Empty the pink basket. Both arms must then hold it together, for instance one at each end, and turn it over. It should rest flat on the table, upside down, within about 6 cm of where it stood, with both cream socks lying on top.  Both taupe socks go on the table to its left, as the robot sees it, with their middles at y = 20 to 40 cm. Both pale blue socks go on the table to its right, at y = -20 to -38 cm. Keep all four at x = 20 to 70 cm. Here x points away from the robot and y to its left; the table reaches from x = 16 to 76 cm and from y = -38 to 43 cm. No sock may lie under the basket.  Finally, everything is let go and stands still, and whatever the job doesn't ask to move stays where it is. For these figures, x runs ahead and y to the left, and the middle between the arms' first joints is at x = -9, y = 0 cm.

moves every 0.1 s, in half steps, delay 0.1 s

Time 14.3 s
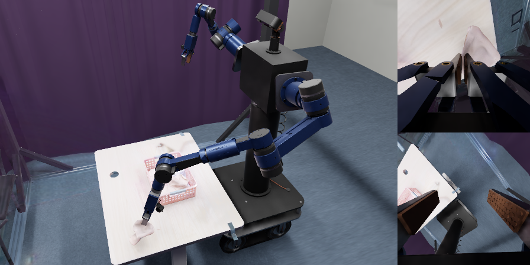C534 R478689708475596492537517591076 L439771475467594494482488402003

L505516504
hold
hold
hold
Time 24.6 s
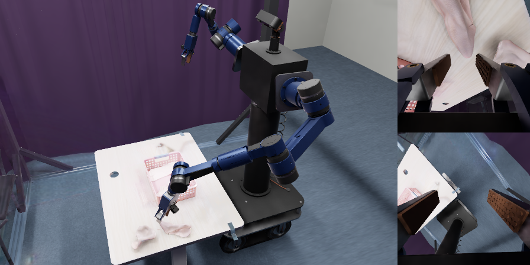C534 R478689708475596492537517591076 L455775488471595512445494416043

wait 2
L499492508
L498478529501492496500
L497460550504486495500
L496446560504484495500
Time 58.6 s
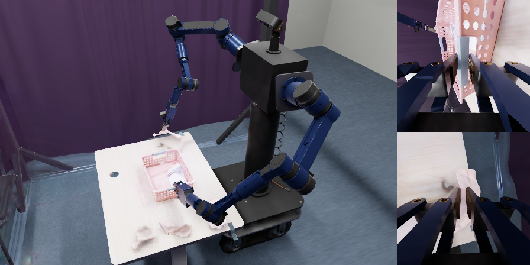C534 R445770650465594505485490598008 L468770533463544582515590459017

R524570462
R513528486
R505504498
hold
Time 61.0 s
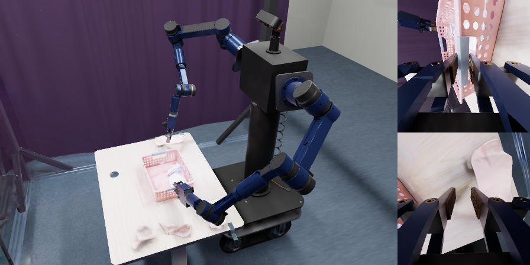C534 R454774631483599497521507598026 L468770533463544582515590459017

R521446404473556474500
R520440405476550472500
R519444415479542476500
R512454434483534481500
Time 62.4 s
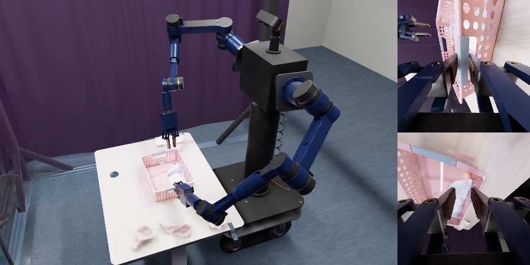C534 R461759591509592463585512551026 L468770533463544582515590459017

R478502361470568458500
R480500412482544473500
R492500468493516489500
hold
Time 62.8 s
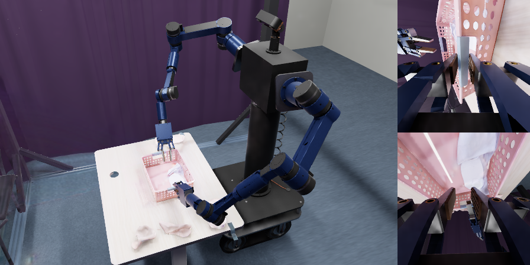C534 R457759567512581442599494511026 L468770533463544582515590459017

hold
hold
hold
R501512498
R499540491
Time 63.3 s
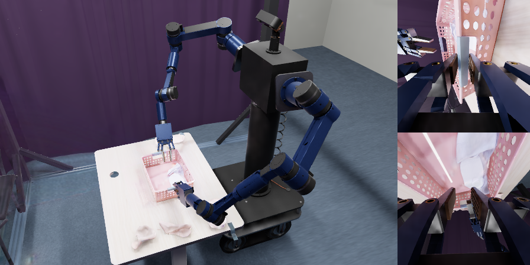C534 R457759567512581442599493511026 L468770533463544582515590459017

R501572485500496500500
R508592484501494498500
R513594486501496498500
R517580487500496500500
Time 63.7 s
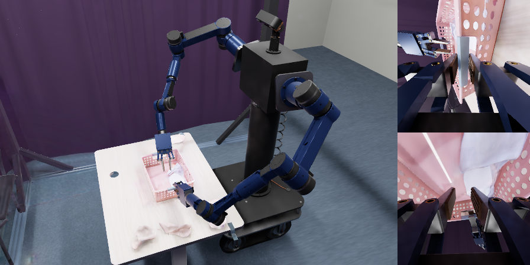C534 R457775564513581442599494514026 L468770533463544582515590459017

R515552495
R508520496
R503504499
hold
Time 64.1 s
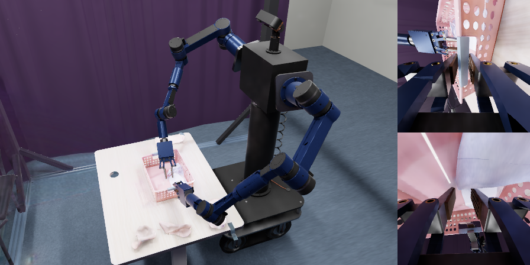C534 R459784562514581442599494515026 L468770533463544582515590459017

hold
hold
R500500500500500500473
R500500500500500500473
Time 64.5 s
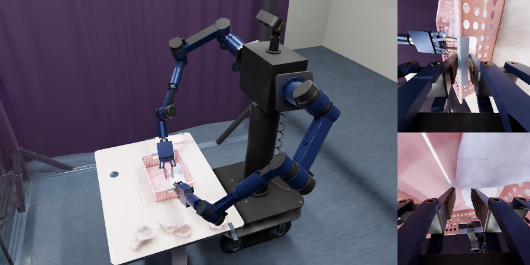C534 R459784562514581442599494515021 L468770533463544582515590458017

R500500500500500500484
R500500500500500500490
R500500500500500500490
R500500500500500500490
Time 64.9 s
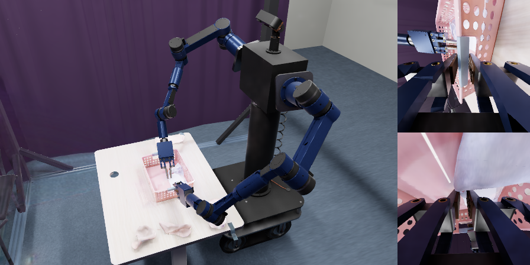C534 R459784562514580442599494515010 L468771532463544581515590458017

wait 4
R497478497
R491422490
R486360485498500499490
R486320491
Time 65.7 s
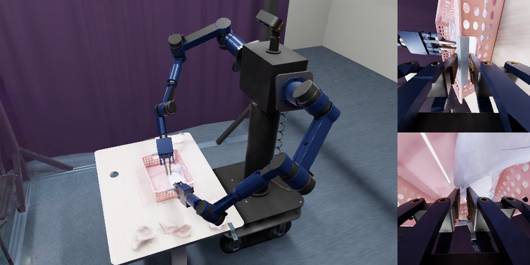C534 R458773561515581443599492514010 L468771532463544581515590458017

R494318504
R504348514
R504404512501500503491
R499460504
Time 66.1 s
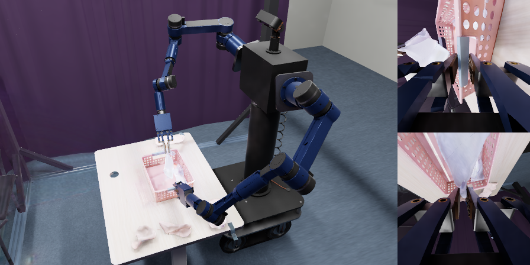C534 R458739562514580442599493514010 L468771532463544581515590458017

R498492499
hold
hold
hold
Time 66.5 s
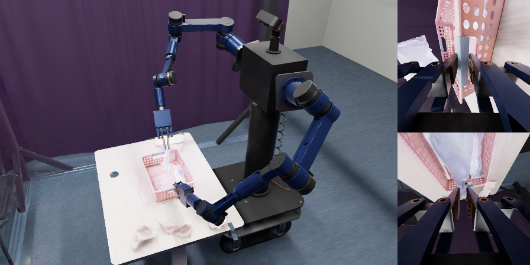C534 R458736562514581442599494514010 L468771533463544581515590458017

hold
hold
hold
R481492506502506501491
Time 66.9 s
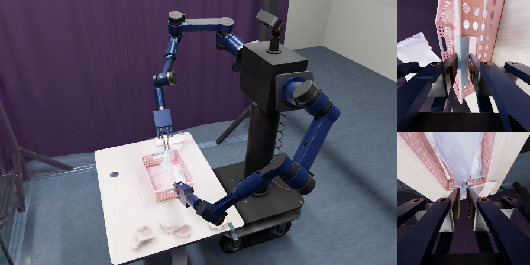C534 R458736562514581442599494514010 L468771533463544581515590458017

R432470525503520503491
R384446547504534506491
R363432558504542506491
R377432557501538504491
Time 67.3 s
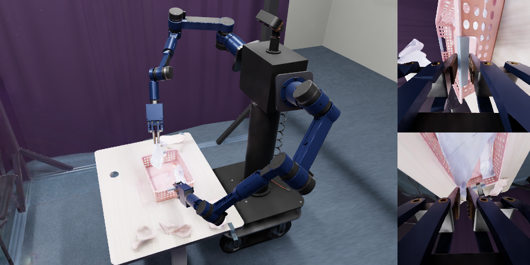C534 R441729570501583444600495495010 L468771533463544581515590458017

R420452540499526504491
R469482517499510502491
R495496502
hold
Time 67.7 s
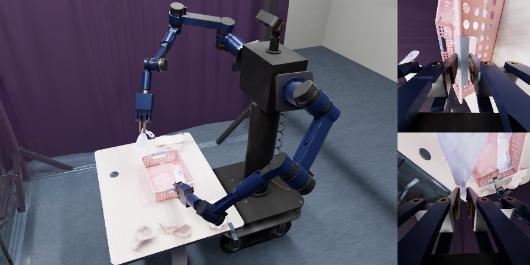C534 R427721577491582444598497479010 L468771533463544581515590458017

hold
hold
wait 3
R485512505500504500491
R450542523501516503491
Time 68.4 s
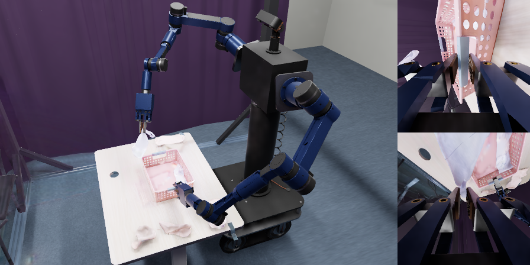C534 R427721577491582444598497479009 L468771533463544581515590458017

R410578545501530504491
R389608569501536504491
R390626591501536504491
R404628600501534504491
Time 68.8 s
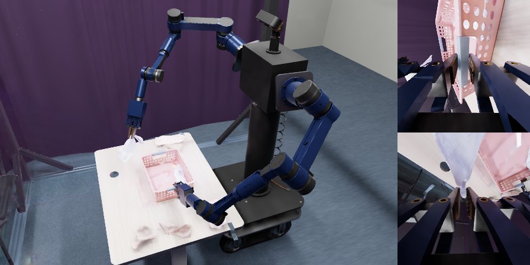C534 R407738588475581447591500458009 L468771533463544581515590458017

R427622600502528505491
R452598583503520503491
R478560552502512501491
R493524521
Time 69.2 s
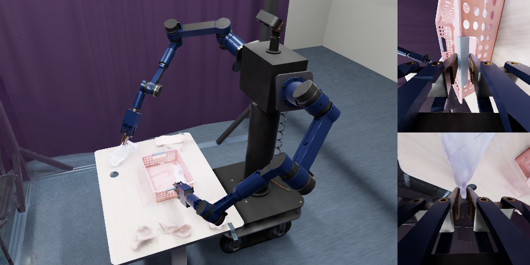C534 R393761606464581454581503441009 L468771532463544581515590458017

R499506504
hold
hold
hold
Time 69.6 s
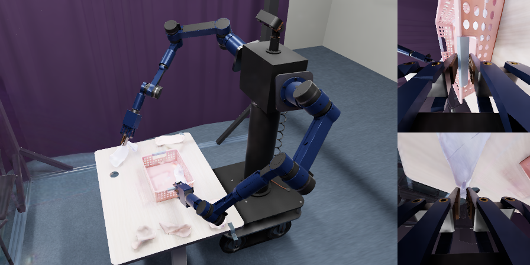C534 R392763608463581455580503440009 L468771533463544581515590458017

hold
hold
hold
hold
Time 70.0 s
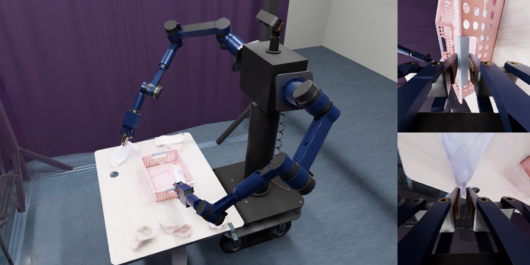C534 R392763608463581455580503440009 L468771533463544581515590458017

R499502504
R493510508
R485522514503500499491
R476532519503500497491
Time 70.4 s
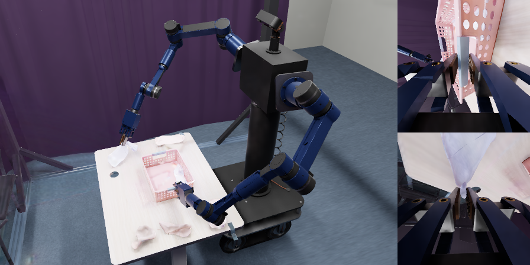C534 R390763608463581455580504441009 L468771533463544581515590458017

R474536521501500496491
R471538524501500496491
R471538524
R471538522
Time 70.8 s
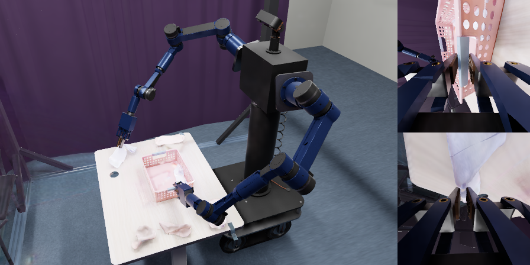C534 R384771613465583456581503441009 L468771533463544581515590458017

R471536522
R469530521
R474524514497502501491
R477518511
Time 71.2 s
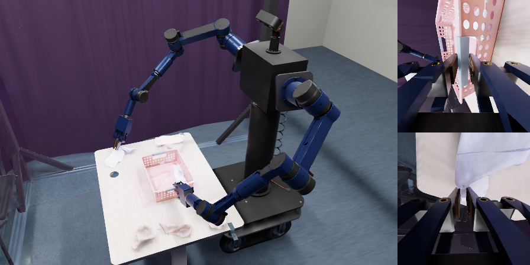C534 R378778618465582455581503441009 L468771533463544581515590458017

R481516512497500501491
R485510507497500503491
R492506504
hold
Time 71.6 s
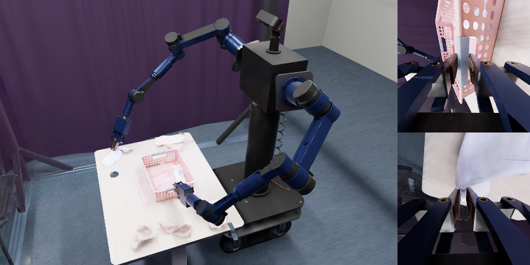C534 R374781620463581454581503441009 L468771533463544581515590458017

hold
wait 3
R500498500500500500520
R500496500500500500520
R500492500500500500516
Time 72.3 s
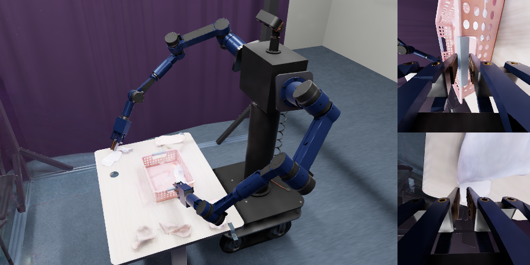C534 R373781620463581454580503441018 L468771533463544581515590458017

R500486500
R500478500
R499474502
R497482501
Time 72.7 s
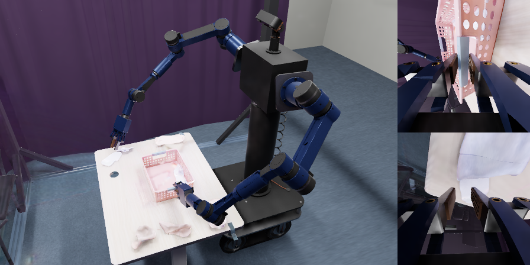C534 R374778621463581455580503440027 L468771533463544581515590458017

R497494501
hold
hold
R519492477499494497500
R573472417498476493500
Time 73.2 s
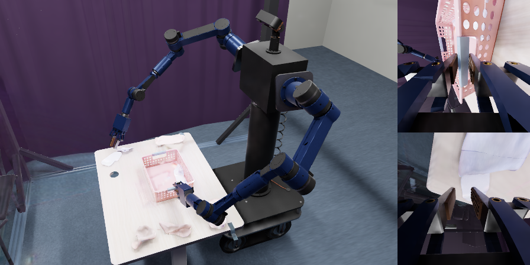C534 R374777620464581454581503441027 L468771533463544581515590458017

R641442356498452489500
R703412325494434487500
R745392338494424487500
R764386374495418490500
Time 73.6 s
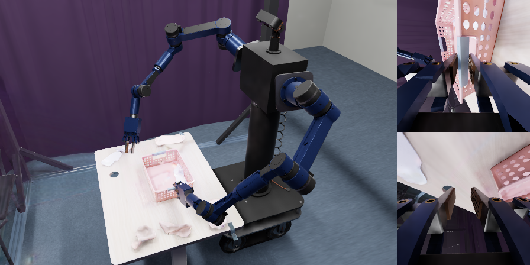C534 R410763590492582443597494478027 L468771533463544581515590458017

R748392419496422492500
R700414462498438495500
R622448485499464497500
R541480497500486500500
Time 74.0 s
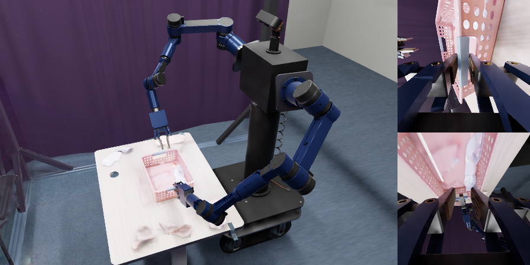C534 R459743574527580447595488530027 L468771533463544581515590458017

R506496500
hold
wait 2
R498510495
R497540484
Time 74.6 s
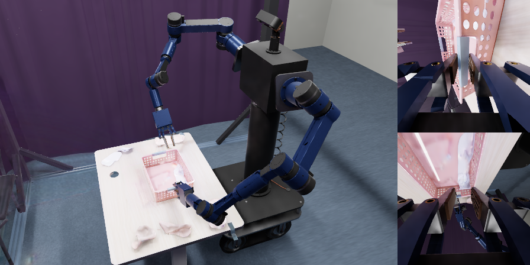C534 R462742574529580448594488533027 L468771533463544581515590458017

R498578474498500499500
R507608468
R517626470
R528630474
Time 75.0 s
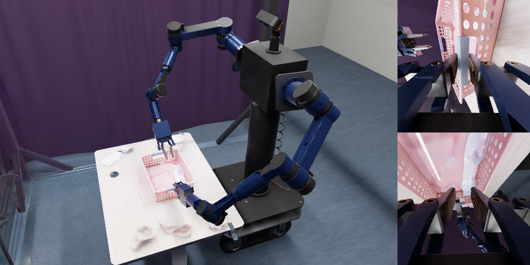C534 R461760569528580447594489534027 L468771533463544581515590458017

R534620482
R534594488503502499500
R523558493
R515522499
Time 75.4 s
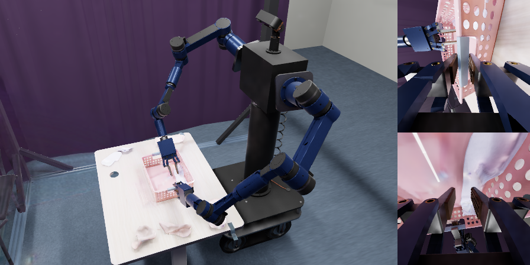C534 R467782565528580447594488533027 L468771533463544581515590458017

R504504499
hold
hold
hold
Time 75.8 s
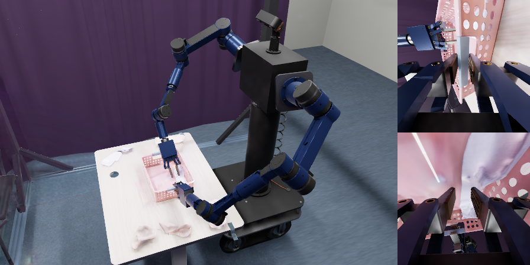C534 R467784565528580447594488533027 L468771533463544581515590458017

hold
R500500500500500500473
R500500500500500500473
R500500500500500500484
R500500500500500500492
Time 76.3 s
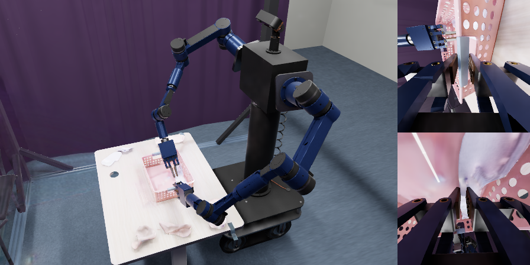C534 R467784565528580447594488533008 L468771533463544581515590458017

R500500500500500500492
R500500500500500500492
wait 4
R497486497
R492452493
R489412490
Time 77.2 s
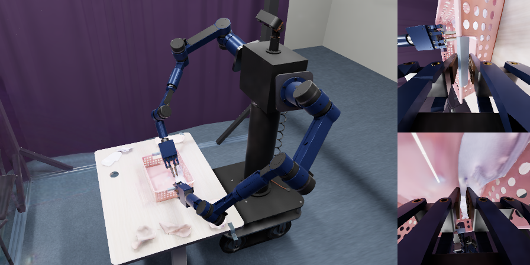C534 R467782565528580447594488532008 L468771533463544581515590458017

R487378489498500499492
R489362494
R495360502
R501374509
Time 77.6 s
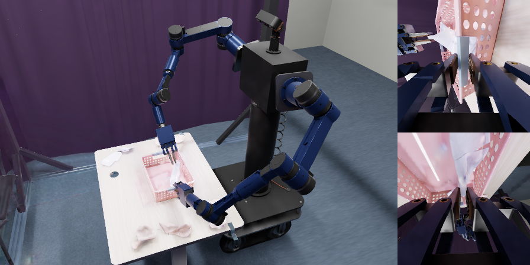C534 R466756563529580447594487532008 L468771532463544581515590458017

R505400510
R503440510501500504492
R497476503
R500494500
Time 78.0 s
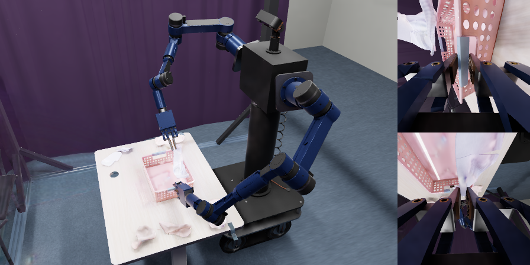C534 R467739565528580447594488532008 L468771532463544581515590458017

hold
hold
hold
hold
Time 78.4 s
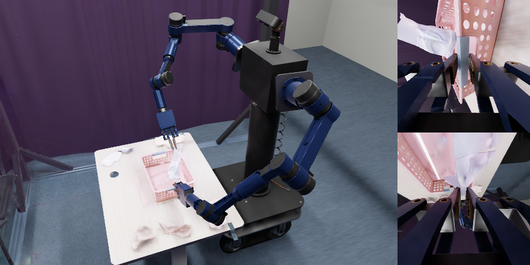C534 R467738565528580447594488532008 L468771532463544581515590458017

hold
hold
hold
R484500509499504497492
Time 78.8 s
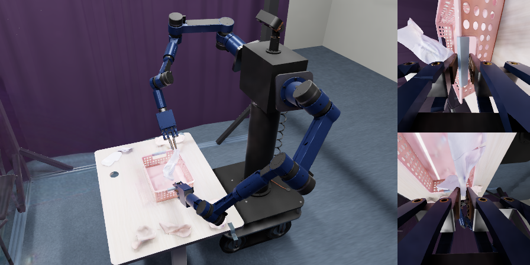C534 R467738565528580447594488532008 L468771532463544581515590458017

R442496533498520493492
R395494565500542489492
R362492598500556487492
R352490620499560485492
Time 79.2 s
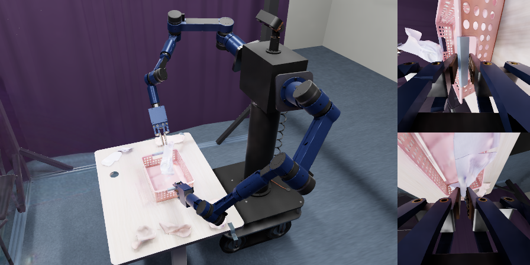C534 R451736574520578441598483511008 L468771532463544581515590458017

R354488633497562484492
R371488633496556488492
R405490615497544490492
R442492575498528493492
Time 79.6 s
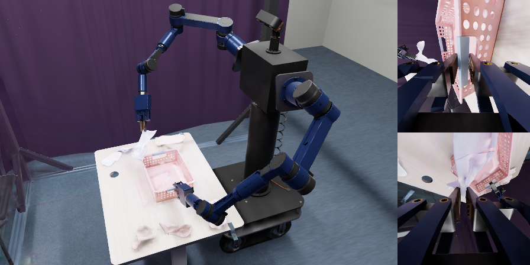C534 R423734601501575434591472470008 L468771532463544581515590458017

R477496528498510499492
R496500505
hold
hold
